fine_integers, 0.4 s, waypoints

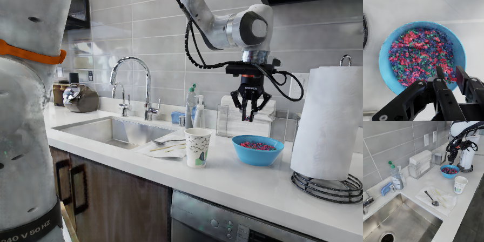R 633 -23 154, -1 0 -100, -30 95 0, 23. Camera 6 -419 294, 62 75 -22, 77 -63 3
63261,-2299,15392,4761,-30973,-35,2281

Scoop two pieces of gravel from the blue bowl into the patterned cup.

63131,-2195,15229,4738,-30990,11,23
